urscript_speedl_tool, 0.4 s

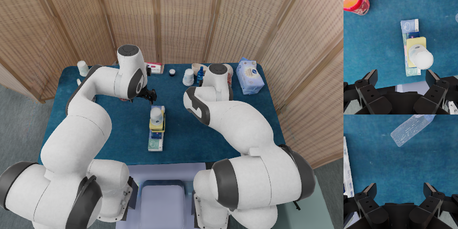R 182 930 523, 0 100 0, 100 0 -3, 85. L -129 836 519, 2 100 1, 99 -2 -14, 85. Camera 1141, 1 88 48, 100 -1 0

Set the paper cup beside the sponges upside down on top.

speedl(in_tool([0.000, 0.000, 0.000, 0.00, 0.00, 0.00]), a=5) # right
rq_move(1) # right
speedl(in_tool([-0.001, 0.002, 0.000, 0.00, -0.01, 0.01]), a=5) # left
rq_move(0) # left
